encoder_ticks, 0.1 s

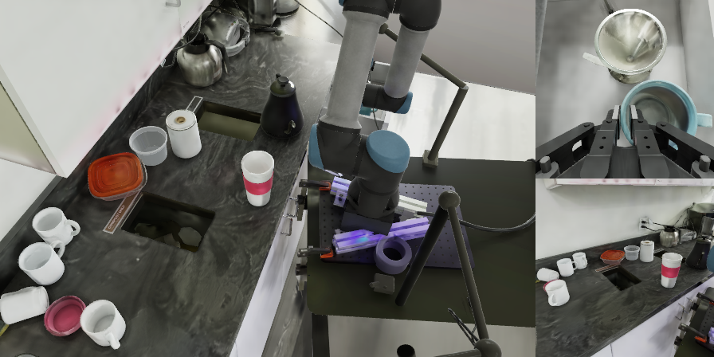R joints -269 -54 135 -197 -89 1, 147 -507 -49, 3 -44 -90, -100 -1 -3, 10. Camera 62 809 1018, 20 -60 -78, -95 -32 0
-1015,1429,3586,-194,1038,2061,10

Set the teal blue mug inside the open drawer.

-1022,1438,3589,-200,1049,2064,0
